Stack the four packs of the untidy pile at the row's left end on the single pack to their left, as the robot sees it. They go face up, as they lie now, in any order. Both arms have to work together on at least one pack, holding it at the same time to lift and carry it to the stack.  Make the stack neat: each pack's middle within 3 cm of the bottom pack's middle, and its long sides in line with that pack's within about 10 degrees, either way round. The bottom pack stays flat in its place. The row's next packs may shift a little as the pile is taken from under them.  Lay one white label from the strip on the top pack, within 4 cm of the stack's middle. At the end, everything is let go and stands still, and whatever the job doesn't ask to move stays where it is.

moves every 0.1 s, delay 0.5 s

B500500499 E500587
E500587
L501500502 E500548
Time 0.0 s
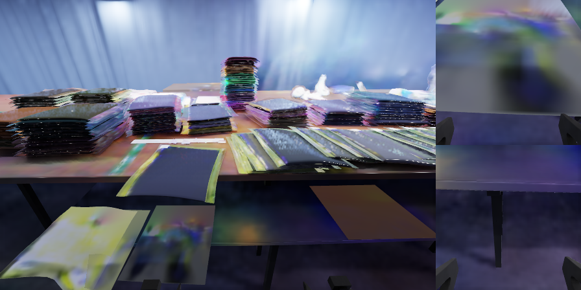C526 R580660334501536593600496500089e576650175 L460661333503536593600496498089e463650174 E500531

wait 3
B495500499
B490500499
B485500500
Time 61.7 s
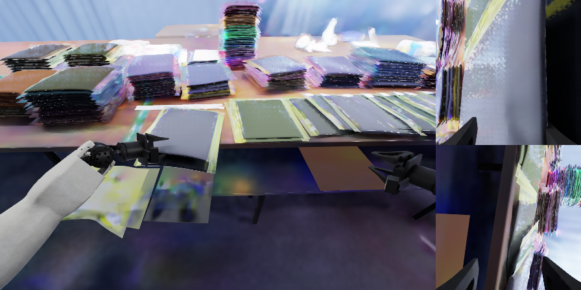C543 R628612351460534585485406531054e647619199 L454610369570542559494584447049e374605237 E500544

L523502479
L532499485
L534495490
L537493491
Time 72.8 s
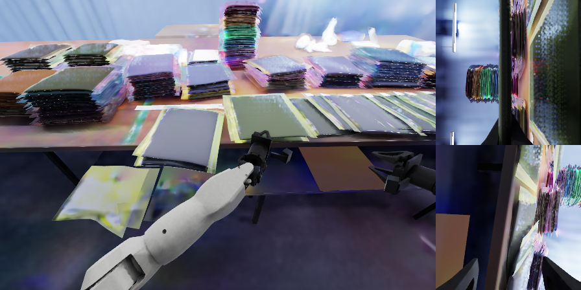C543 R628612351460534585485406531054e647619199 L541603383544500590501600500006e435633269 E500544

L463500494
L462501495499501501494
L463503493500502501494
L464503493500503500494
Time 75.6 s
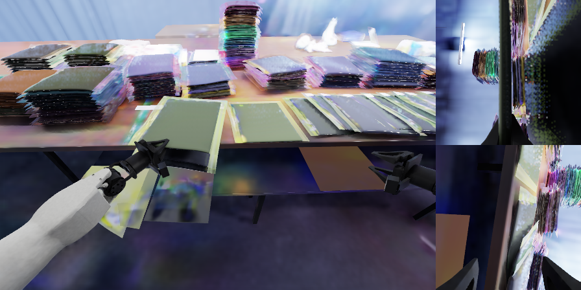C543 R628612351460534585485406531054e647619199 L454606369561500580500600500006e373606229 E500544

L499508499
L500510500
L500508499
L500506500
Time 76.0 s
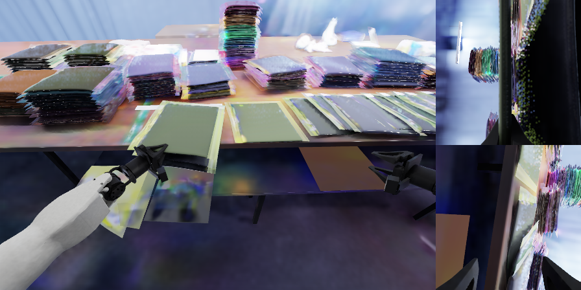C543 R628612351460534585485406531054e647619199 L453610369561501580499600500006e373606228 E500544

L500502500
hold
hold
hold
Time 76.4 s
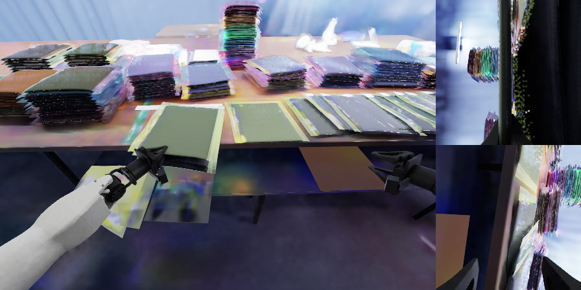C543 R628612351460534585485406531054e647619199 L453613369561501580499600500006e373606228 E500544

L500497500499500499514
L499494500499500499511
L500492500495500500519
L500493501492501501511
L500494502486502503513
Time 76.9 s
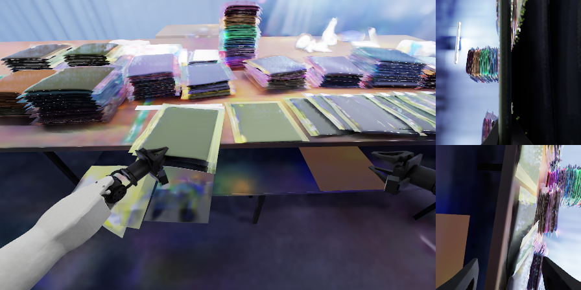C543 R628612351460534585485406531054e647619199 L453613369561501580499600500006e373607227 E500544

L497493504482501503507
L498490504481501504510
L498490504481500503507
L499492505481500504510
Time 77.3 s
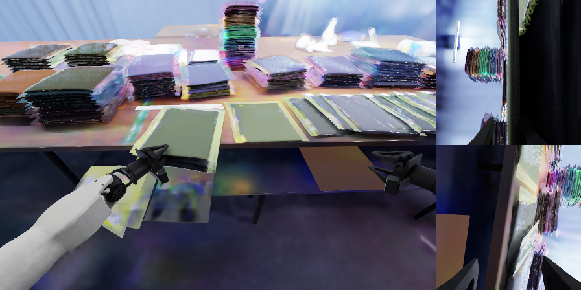C543 R628612351460534585485406531054e647619199 L454612369561505579500600494026e373606229 E500544

L499493504481499504507
L499493500485499503508
L498493495488499503505
L497498483493500502500
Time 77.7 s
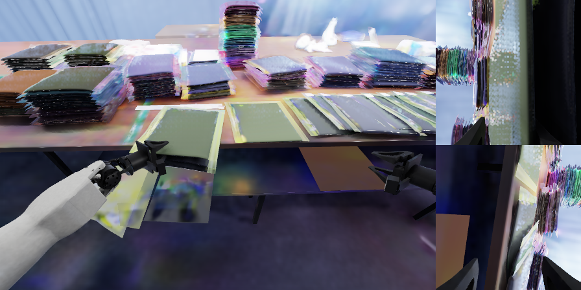C543 R628612351460534585485406531054e647619199 L454610370562528574497595468039e371601233 E500544

L496501474497500501500
L494503470
L493511468496500502500
L501508470497501502500
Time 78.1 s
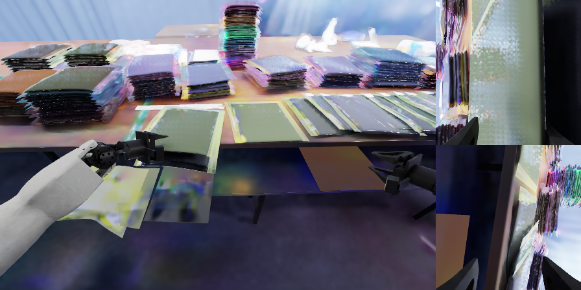C543 R628612351460534585485406531054e647619199 L453607371559544567494586449049e370597237 E500544

L508504472498500502500
L521502479497500501500e501504496
L532502483497501501500e509519505
L536499489
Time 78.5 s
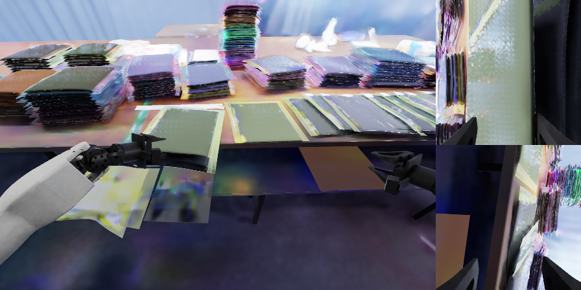C543 R628612351460534585485406531054e647619199 L453606361559545567494585448049e366591232 E500544

L539497489
L537494491
L538492492
L527495494
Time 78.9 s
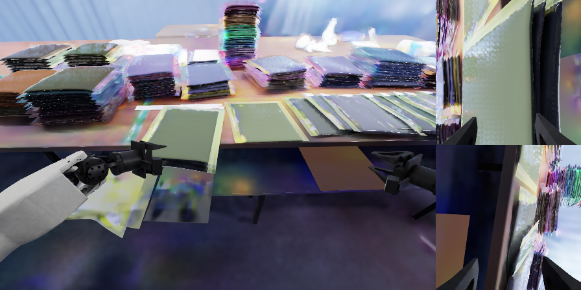C543 R628612351460534585485406531054e647619199 L458605354558547567493585447049e364589229 E500544

L528497495
L531499495
L538496494
L529496494
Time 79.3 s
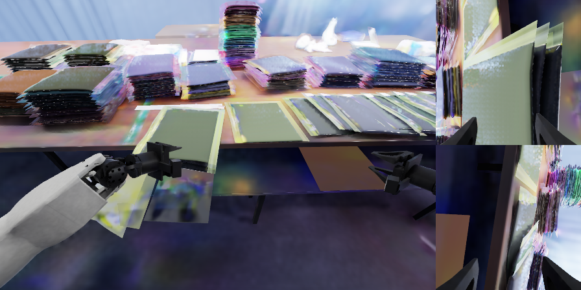C543 R628612351460534585485406531054e647619199 L472603351558546567493585447049e370598234 E500544

L527499498499500500500
L530505502
L535504504500499500500
L540506505500499499509
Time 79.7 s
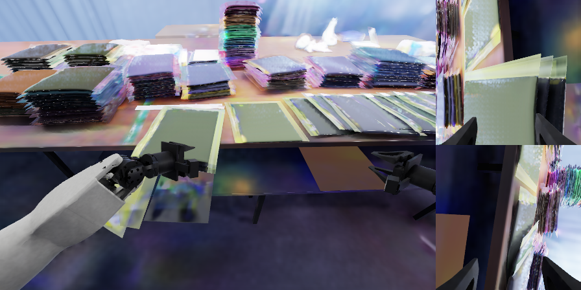C543 R628612351460534585485406531054e647619199 L484602349558547567493584447049e376605240 E500544

L535511510500498500509
L535512513500498500506
L521508508
L521509508500499501507
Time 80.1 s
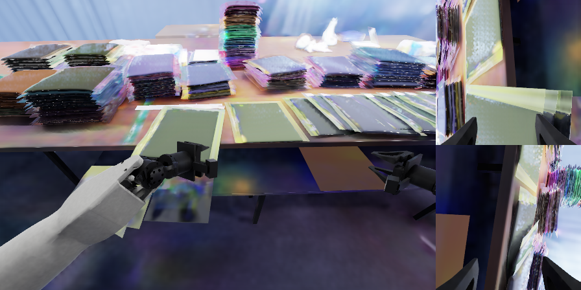C543 R628612351460534585485406531054e647619199 L496602350558546568494585448049e384611248 E500544

L524515512500498502507e527515512
L529516517501497501500e534517515
L528513507
L526515506499499500507
